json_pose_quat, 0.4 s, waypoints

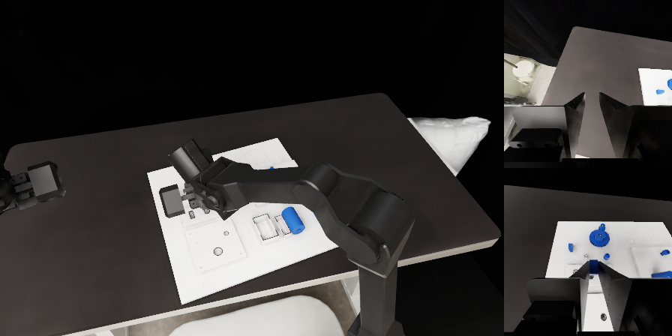R 411 -17 91, 70 9 -71, 13 -99 0, 9. L 370 318 201, 58 12 -81, 21 -98 1, 22. Camera -122 -4 708, 67 -16 -72, -23 -97 0
{"right": {"position": [0.411, -0.017, 0.091], "rotation": [0.023, -0.924, -0.061, -0.378], "gripper": 0.009}, "left": {"position": [0.370, 0.318, 0.201], "rotation": [0.030, -0.945, -0.104, -0.308], "gripper": 0.022}}

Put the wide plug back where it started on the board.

{"right": {"position": [0.495, -0.116, 0.068], "rotation": [0.026, -0.929, -0.072, -0.363], "gripper": 0.002}, "left": {"rotation": [0.031, -0.945, -0.104, -0.308]}}
